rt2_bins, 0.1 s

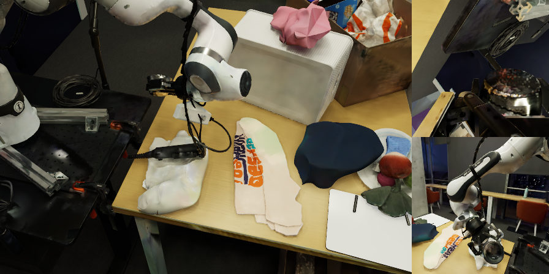R 402 217 163, -86 25 -44, -49 -61 62, 69. Camera 798 -571 866, -19 66 -73, 96 28 0

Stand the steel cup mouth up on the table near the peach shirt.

0 129 134 125 134 125 130 170
